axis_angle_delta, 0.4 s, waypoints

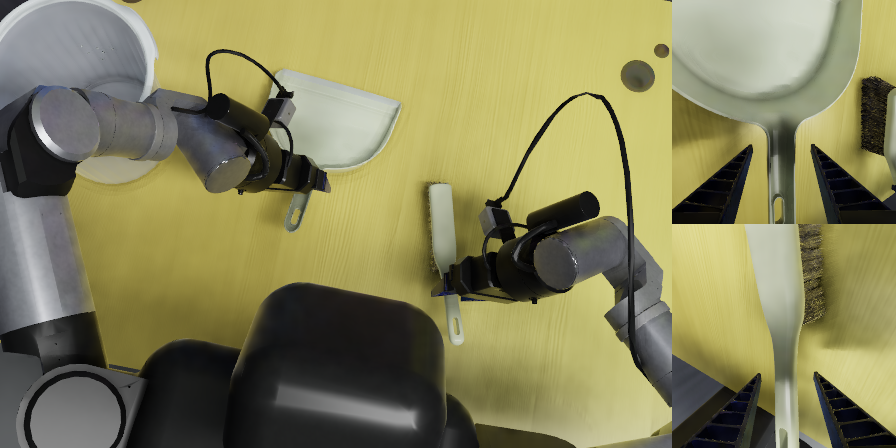R 245 -170 64, -12 48 -87, 9 -87 -49, 55. L 372 76 57, 14 -44 -88, 0 -89 45, 62. Camera 80 -23 1300, 19 4 -98, 19 -98 0

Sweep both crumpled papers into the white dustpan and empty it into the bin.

right position: 0.1 -1.2 2.3; rotation: 0.35 -0.44 0.82 0.1; gripper: 5.6
left position: 0.2 1.1 2.3; rotation: -0.14 -0.47 0.87 0.3; gripper: 6.2
